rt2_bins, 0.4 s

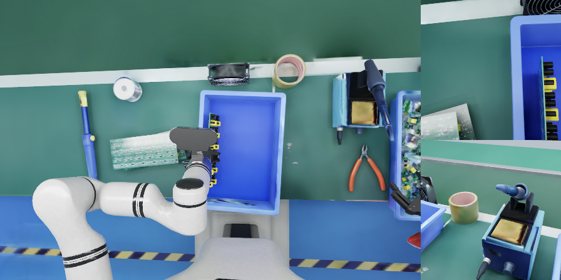R 227 -411 169, 73 32 -60, 38 -92 -2, 62. L 307 95 106, 22 5 -97, -8 -100 -6, 14. Camera 355 -11 865, -2 12 -99, -2 -99 -12

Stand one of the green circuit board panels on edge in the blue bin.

0 128 128 128 128 128 128 0 129 142 132 147 125 129 191
